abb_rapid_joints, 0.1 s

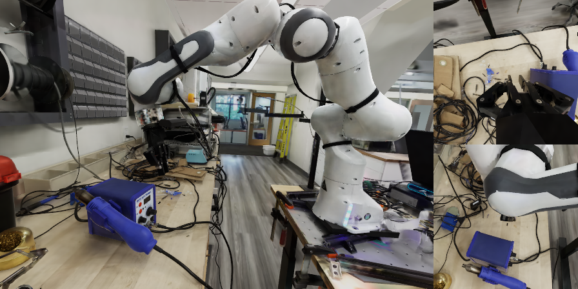R joints 31 38 -41 -93 26 107 -8, 615 -19 143, -25 3 -97, 17 99 -1, 26. Camera 417 566 361, 2 -98 -19, -100 -3 5
MoveAbsJ [31.1,38.2,-41.4,-93.0,25.9,107.5,-8.4], vmax, fine, tool0;
g_MoveTo 26.2;

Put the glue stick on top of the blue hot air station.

MoveAbsJ [27.0,41.0,-39.1,-90.0,25.8,110.8,-19.6], vmax, fine, tool0;
g_MoveTo 25.8;
